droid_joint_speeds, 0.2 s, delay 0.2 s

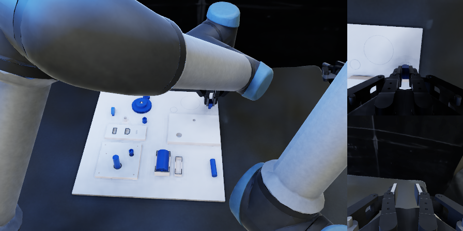R joints -239 -70 140 -209 -43 -39, 512 -493 172, 89 -6 -45, -2 -99 10, 30. L joints -229 -57 93 -127 -90 -44, 528 -159 55, 1 -1 -100, -9 -100 1, 11. Camera -101 42 717, 65 -9 -75, -12 -99 2

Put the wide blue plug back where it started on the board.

[0.00, 0.00, 0.00, 0.00, 0.00, 0.00, 0.64, 0.00, -0.01, 0.01, 0.00, 0.00, 0.00, 1.00]
